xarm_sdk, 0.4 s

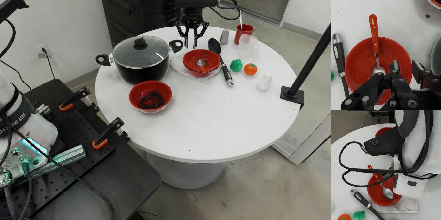R 645 -29 144, -26 -20 -95, -59 81 -1, 28. Camera 60 -468 576, 46 47 -75, 69 -72 -3
arm.set_servo_cartesian([644.7, -28.7, 144.0, -179.4, -19.0, -144.3])
arm.set_gripper_position(269)

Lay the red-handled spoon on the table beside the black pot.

arm.set_servo_cartesian([672.4, -62.3, 118.0, -180.2, -23.6, -141.9])
arm.set_gripper_position(277)
